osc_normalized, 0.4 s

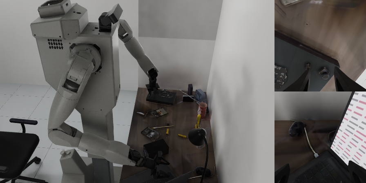R 452 -246 115, 94 -1 -35, -1 -100 0, 89. L 323 531 91, -1 1 -100, -95 -31 0, 36. Base. Camera 375 -1240 1334, -8 82 -56, 100 10 0

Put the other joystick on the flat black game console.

[0.000, 0.000, 0.000, 0.000, 0.000, 0.000, -0.98, 0.174, -0.343, -0.008, 0.002, 0.006, -0.079, 0.17, 0.000, 0.000, 0.000]
